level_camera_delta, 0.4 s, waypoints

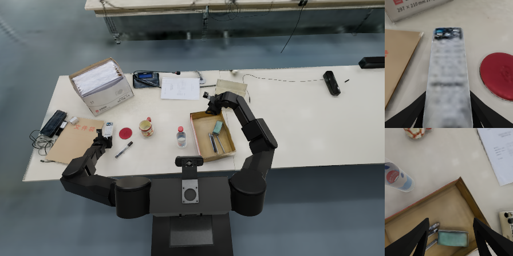R 97 1032 682, -55 82 18, 30 -1 95, 56. L -560 1237 587, 0 60 80, 100 -2 1, 47. Camera 1275, 0 88 47, 100 0 0

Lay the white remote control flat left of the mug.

R500500500500500500499 L498522497498501502455
